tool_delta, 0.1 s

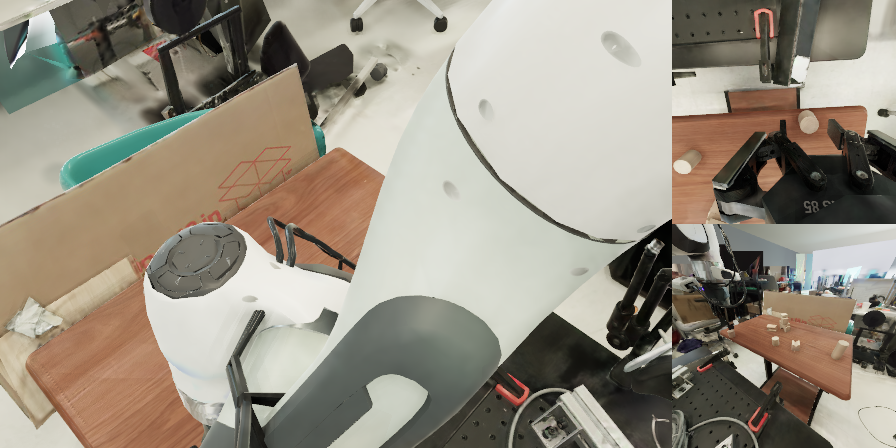R -89 672 254, 2 100 -2, -74 0 -68, 57. Camera 736, 0 75 66, 100 0 0

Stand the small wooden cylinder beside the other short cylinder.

R490508508500497500501
